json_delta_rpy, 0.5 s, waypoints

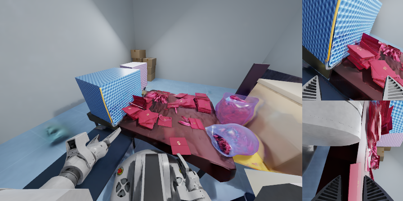R 162 -184 17, 95 16 -26, 25 5 97, 40. L 204 253 234, 92 -2 -39, 12 -94 32, 119. Base. Camera -115 25 661, 85 -3 -53, -2 -100 2

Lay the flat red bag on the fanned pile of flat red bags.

{"right": {"position": {"x": 41.2, "y": 7.6, "z": -8.1}, "rotation": {"roll": 0.2, "pitch": 0.7, "yaw": -0.4}, "grip": 0.27}, "left": {"position": {"x": 0.1, "y": 0.0, "z": -0.1}}, "base": {"forward": -0.2, "left": -0.1, "turn_left": 0.0}}
